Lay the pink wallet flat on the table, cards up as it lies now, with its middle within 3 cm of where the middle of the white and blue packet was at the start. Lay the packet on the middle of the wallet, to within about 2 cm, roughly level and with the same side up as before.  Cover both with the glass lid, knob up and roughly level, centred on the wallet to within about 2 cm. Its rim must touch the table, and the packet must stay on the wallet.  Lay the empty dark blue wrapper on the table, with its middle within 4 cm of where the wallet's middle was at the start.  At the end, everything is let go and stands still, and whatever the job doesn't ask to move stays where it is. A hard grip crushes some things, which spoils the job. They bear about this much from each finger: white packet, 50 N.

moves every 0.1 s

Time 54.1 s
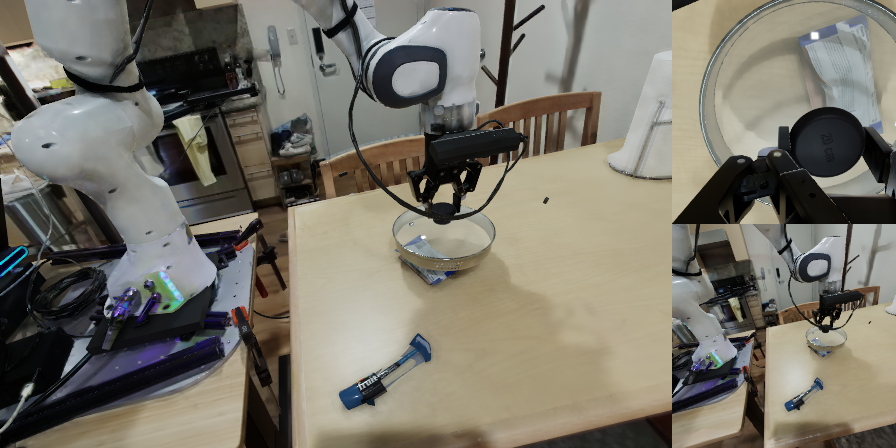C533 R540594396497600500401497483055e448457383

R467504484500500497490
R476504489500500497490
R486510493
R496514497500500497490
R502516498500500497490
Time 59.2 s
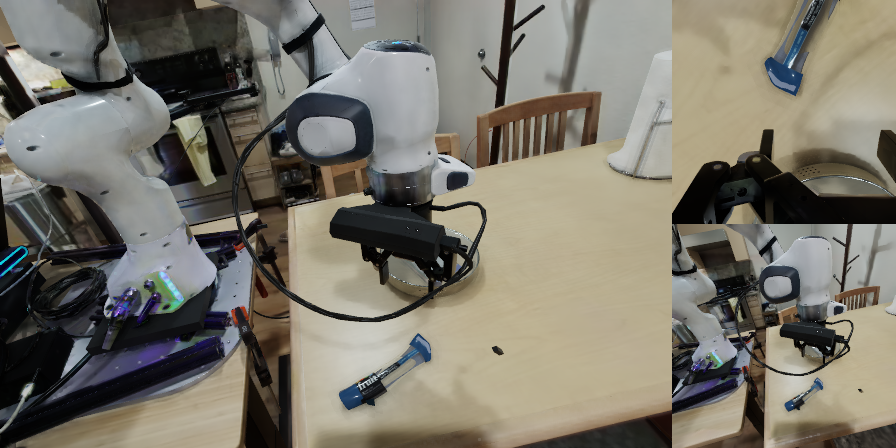C533 R513598347500600499416500554076e436450373

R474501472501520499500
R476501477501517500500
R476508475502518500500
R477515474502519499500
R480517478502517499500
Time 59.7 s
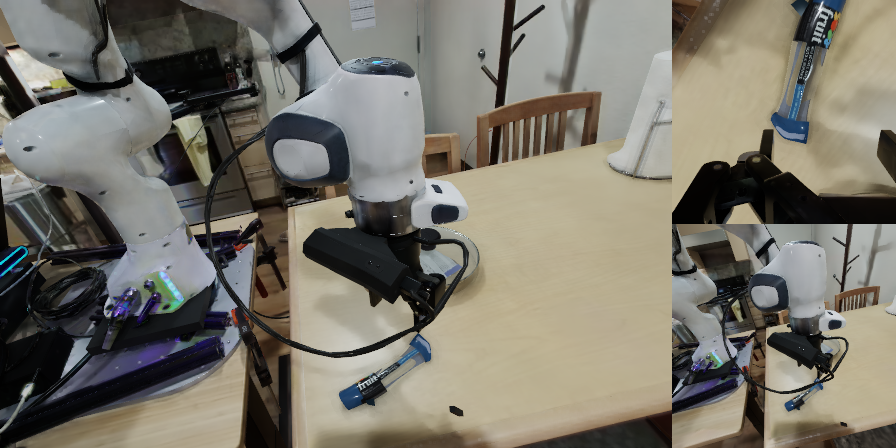C533 R507601336500600499430501571076e436451370

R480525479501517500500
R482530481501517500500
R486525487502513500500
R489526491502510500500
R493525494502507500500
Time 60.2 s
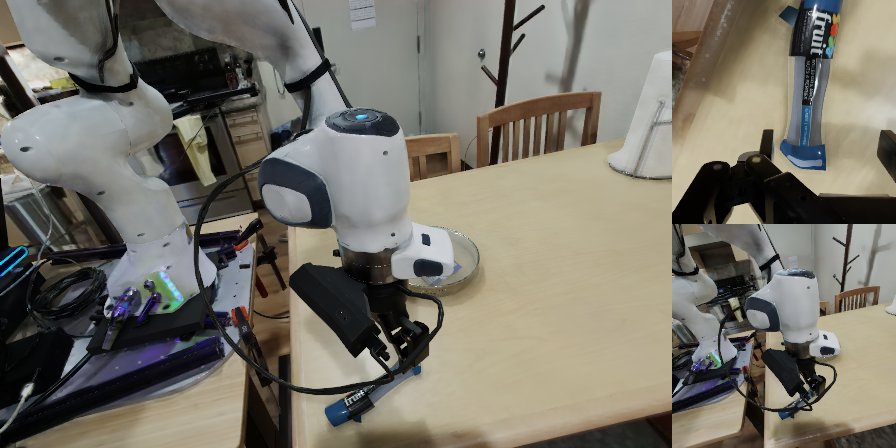C533 R502611329500600499443501582076e442455366

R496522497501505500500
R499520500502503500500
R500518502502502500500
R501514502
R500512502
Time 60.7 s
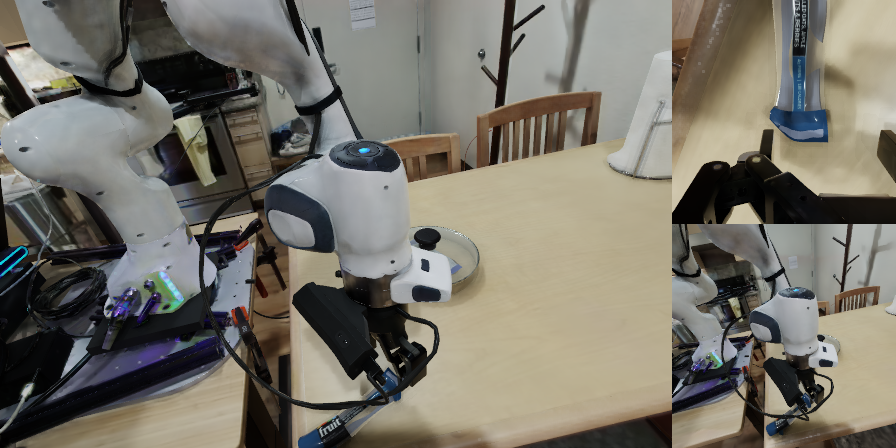C533 R501618328499600499445501583076e447459364

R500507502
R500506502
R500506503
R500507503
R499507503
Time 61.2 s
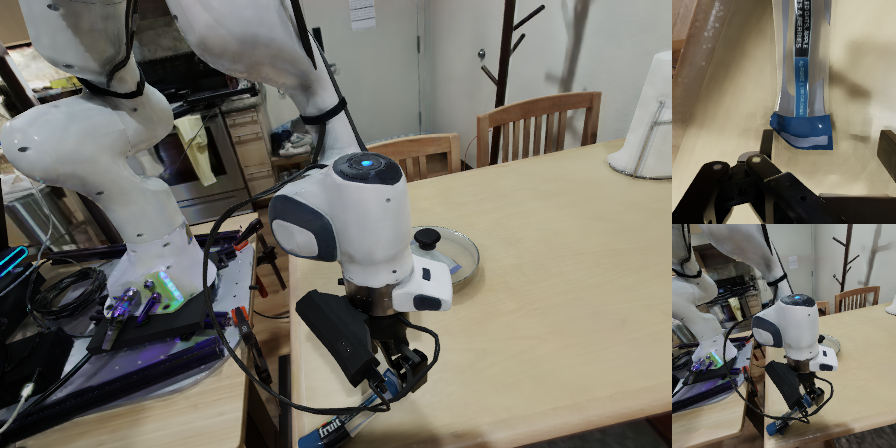C533 R501622328499600498445501584076e450462362

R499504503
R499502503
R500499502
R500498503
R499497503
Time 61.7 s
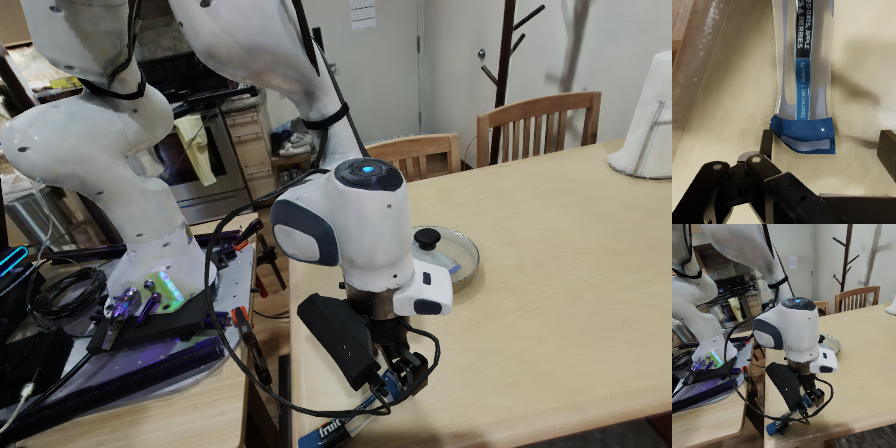C533 R502623328499600498445501584076e451463362

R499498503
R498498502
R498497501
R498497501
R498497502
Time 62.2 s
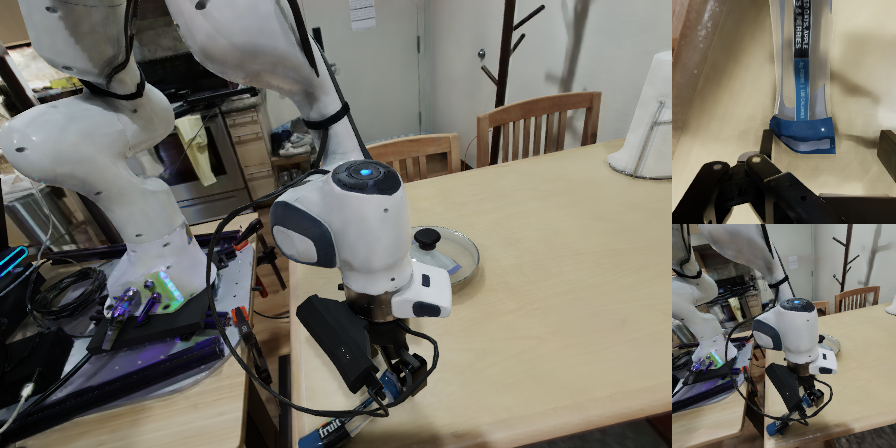C533 R501623328500600500446500584076e450463361

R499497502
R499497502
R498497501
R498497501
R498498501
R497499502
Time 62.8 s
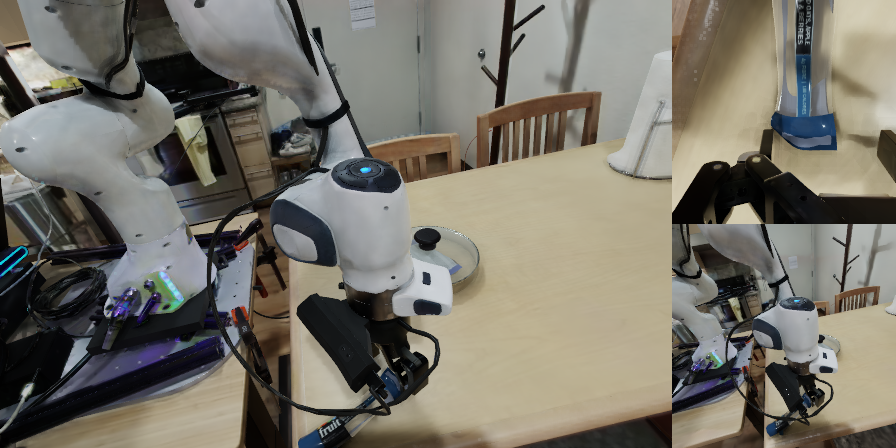C533 R502623328500600500446500584076e450463361

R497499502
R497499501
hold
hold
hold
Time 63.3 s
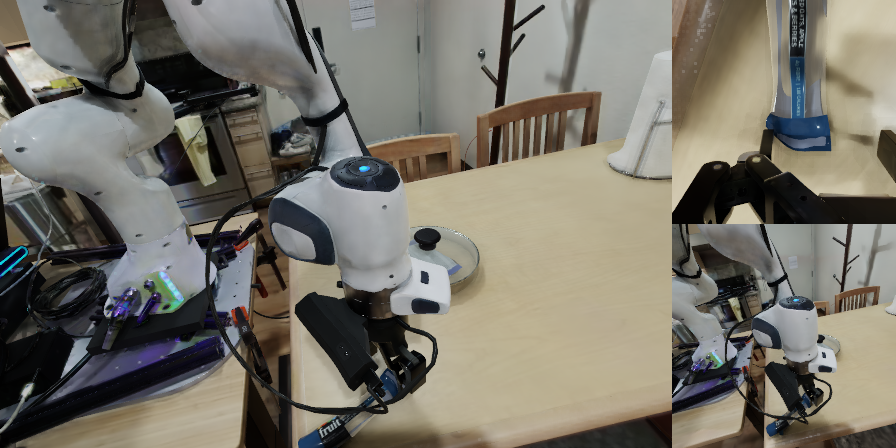C533 R501622329500600501446499584076e449462361

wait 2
R500492499
R500483499
R495471493
R489462488
R479464479
R471471473499498500500
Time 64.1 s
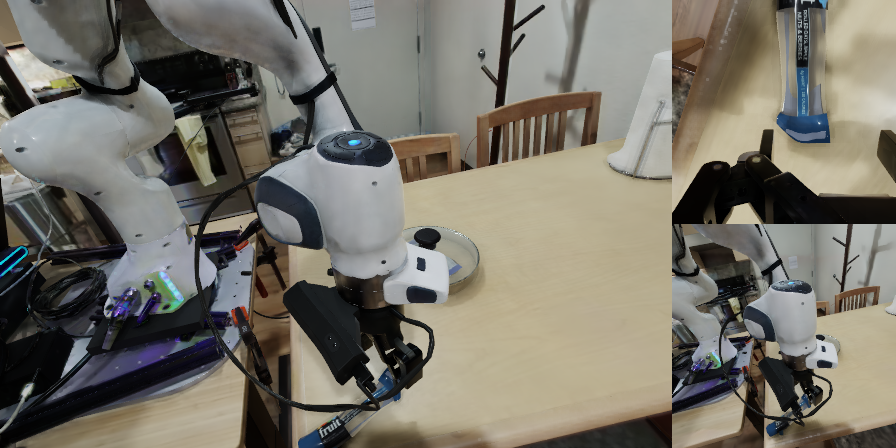C533 R500614326500600501446499584076e443457363

R472481475
R471494474
R472503474
R480506480
R486514484
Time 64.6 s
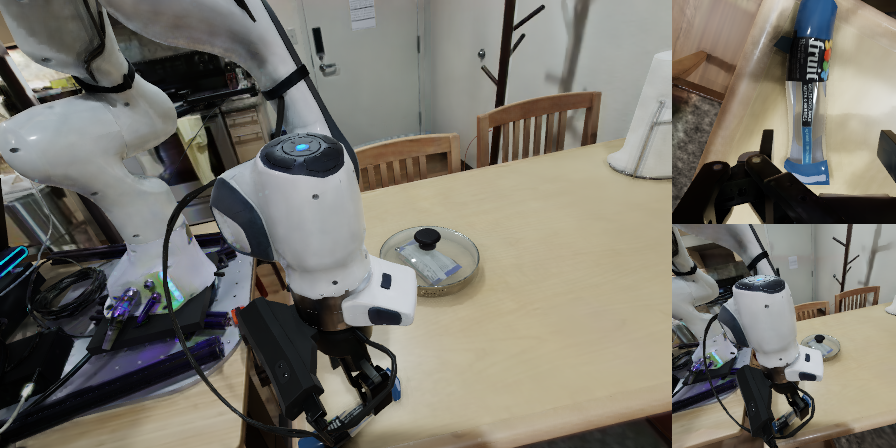C533 R488610316500600502446498584076e437454360

R493520488498498500500
R497523490498498499500
R501526492498498499500
R504526493
R506524494
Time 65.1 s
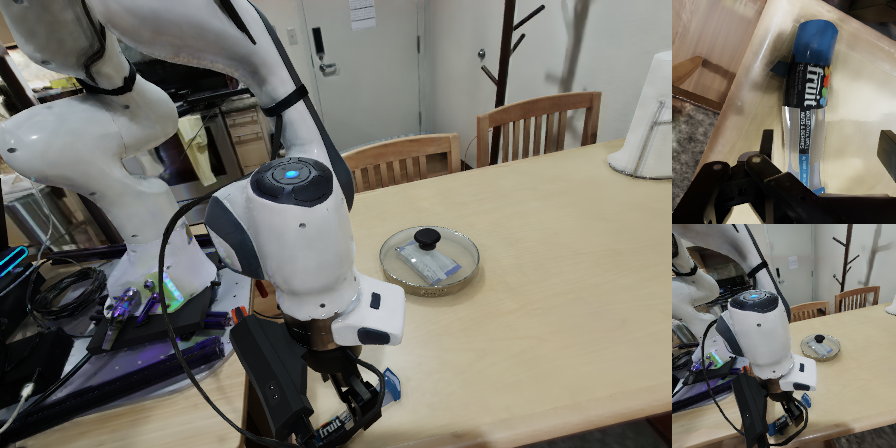C533 R485615315498600502444497583076e439456358

R508522493
R509517493498500498500
R510517492498500498500
R510517492498500498500
R510518492498500498500
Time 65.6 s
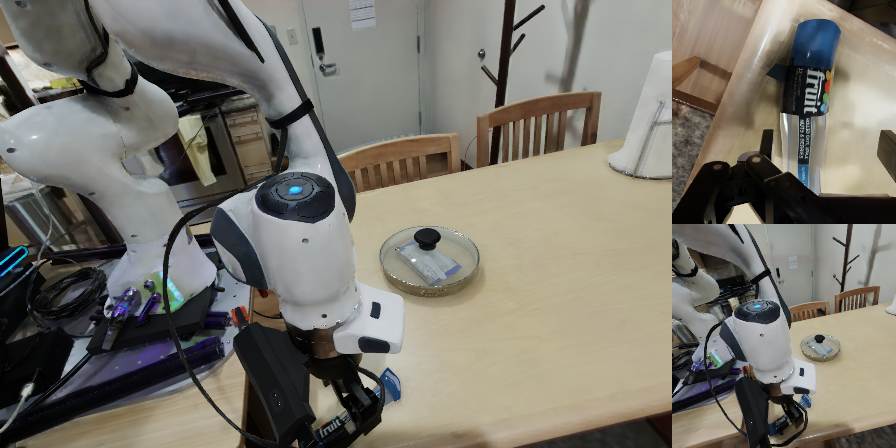C533 R485619315498600502444497583076e441458356

R510517492498500498500
R509514492498500498500
R509512492498500498500
R509510492498500498500
R510509492498500498500
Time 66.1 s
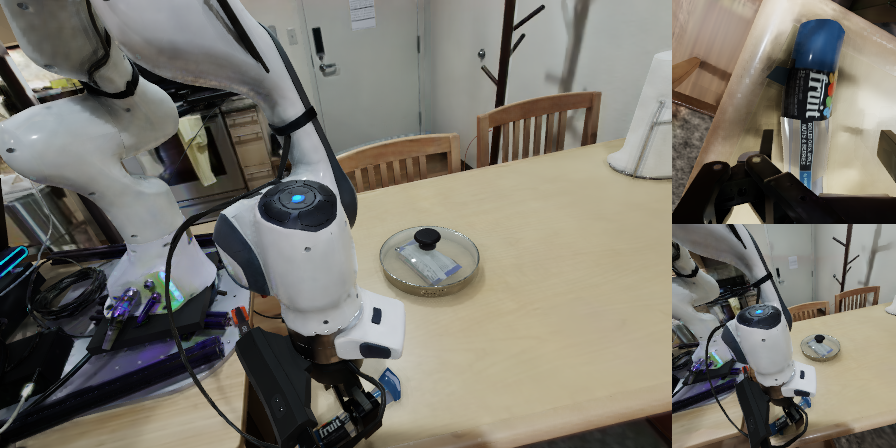C533 R485620315498600502444497583076e442459355

R510509492498500498500
R508508494
R505507496
R502504498
hold
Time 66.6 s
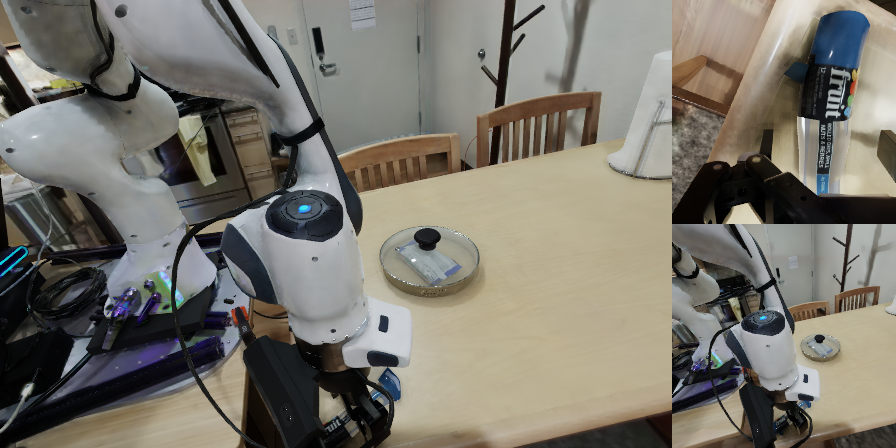C533 R487623313500600501444499583076e444461353

hold
R500497500
R499497501
R499497501
R499498501
R499498501
R499498501
R499498501
R499498501
R499498501
R499498501
R499498501
R498498502
R498499502
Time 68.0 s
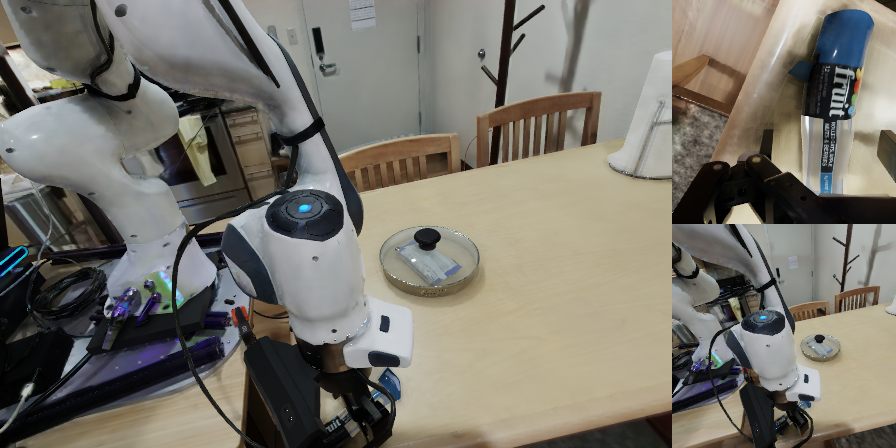C533 R487623313500600500444500583076e444461353

R498499502
R499500501
hold
hold
hold
R500500500500500500476
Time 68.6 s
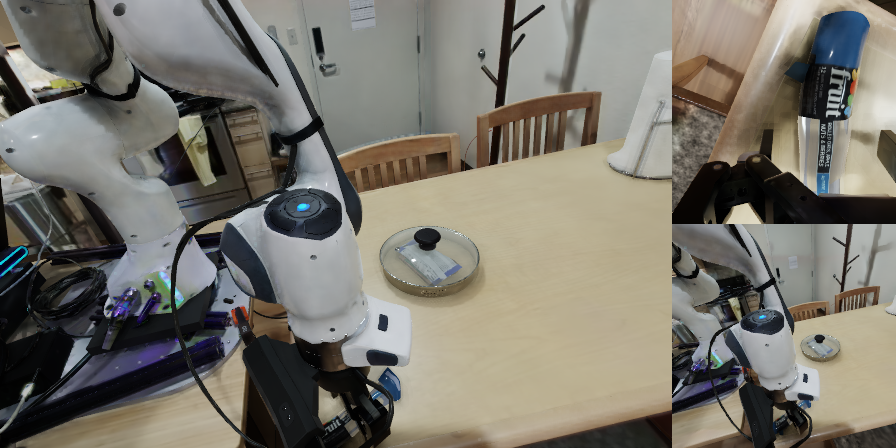C533 R487623313500600500444500583074e444461353

R500500500500500500476
R500500500500500500467
R500500500500500500477
R500500500500500500477
R500500500500500500486
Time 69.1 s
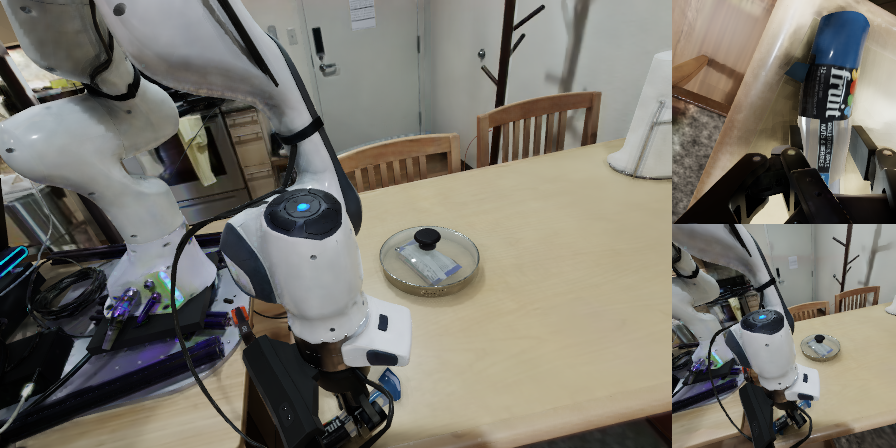C533 R487623313500600500444500583036e444461353

R500500500500500500461
R500500500500500500467
R500500501500500500470
R500500501500500500472
R500494501500500500472
R500488500500500500472
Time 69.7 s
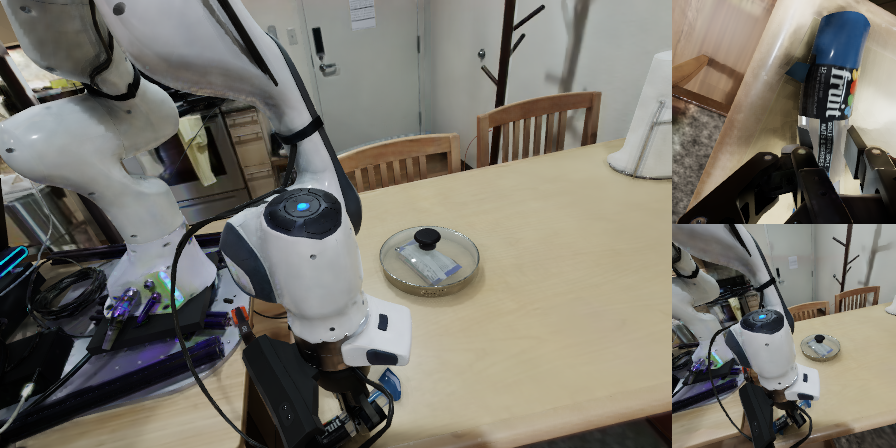C533 R487622313500600500444500583028e444461353

R500477500
R499468501
R498473501
R496481501
R496490501
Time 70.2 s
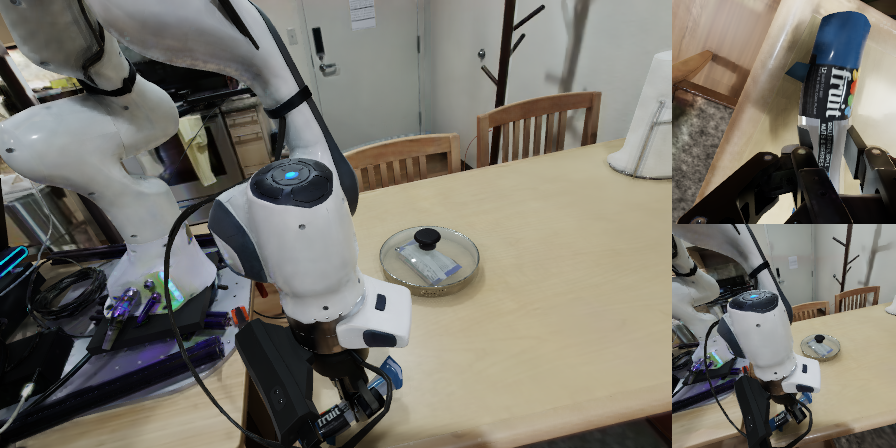C533 R488614313502600501445500583028e439456357

R496497501
R497500500
R497500500
hold
hold
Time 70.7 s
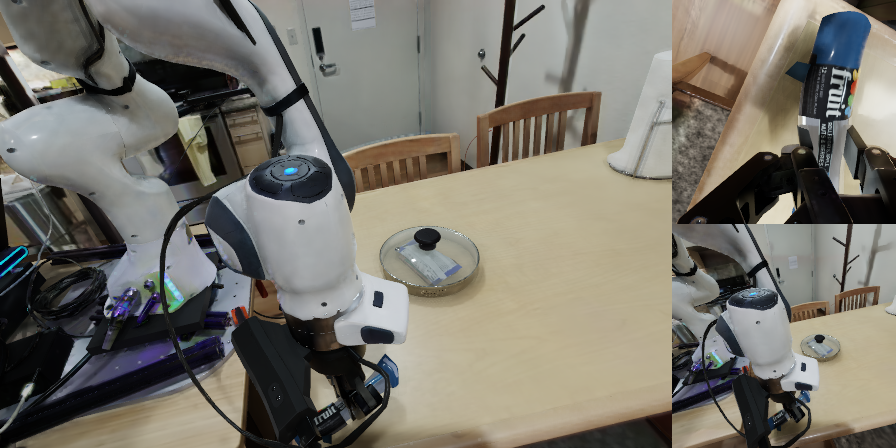C533 R487614313501600501444500583028e438456357

hold
hold
hold
hold
hold
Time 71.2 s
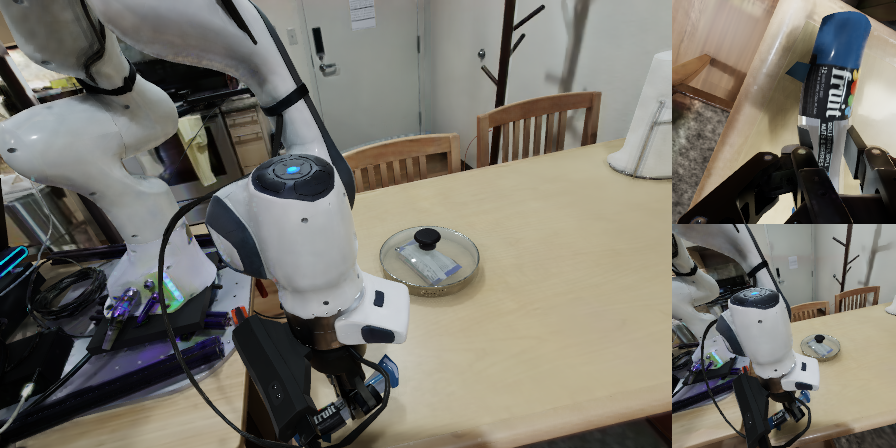C533 R487614313500600500444500583028e439456358

R511500503
R522500508
R535500512
R545501515
R541503512
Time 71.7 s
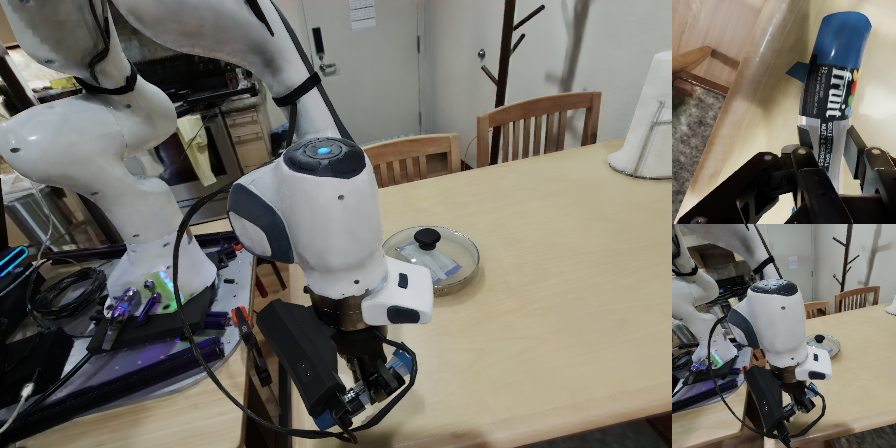C533 R495612318501600500444500583028e440456360

R542506512
R543509511
R543510510
R546511511
R548511512
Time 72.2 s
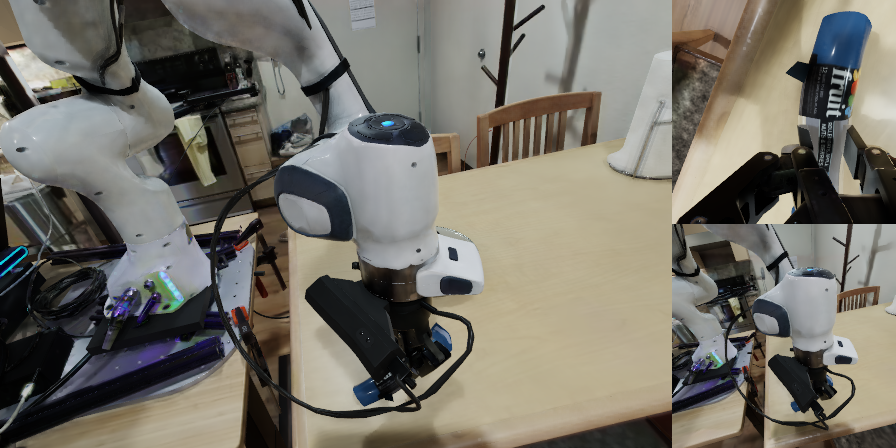C533 R510610323501600500444500583028e445458363

R547512512
R548512513
R549512513
R547512512
R549513513
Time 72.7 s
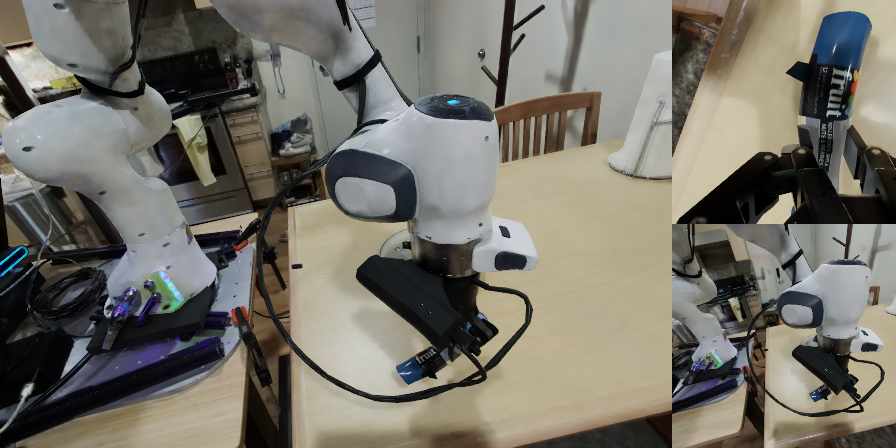C533 R525610329501600500444501583028e451462366

R550513514
R548514513
R549514514
R550514514
R548514513
